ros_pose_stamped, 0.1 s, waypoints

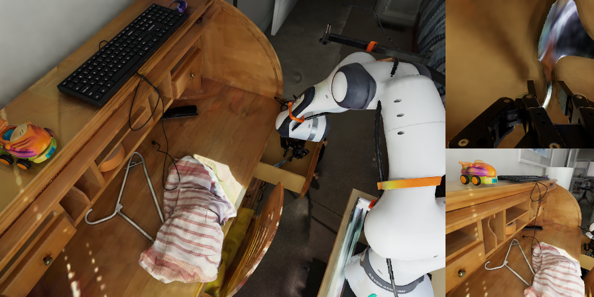R 371 -447 -142, 10 11 -99, -96 27 -7, 30. Camera 236 414 963, 29 -54 -79, -88 -47 0
pose: {position: {x: 0.3711, y: -0.4465, z: -0.1425}, orientation: {x: -0.605, y: 0.793, z: 0.013, w: 0.075}}
gripper: {position: 0.0300}

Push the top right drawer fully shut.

pose: {position: {x: 0.3669, y: -0.4409, z: -0.0907}, orientation: {x: -0.606, y: 0.792, z: 0.011, w: 0.070}}
gripper: {position: 0.0298}
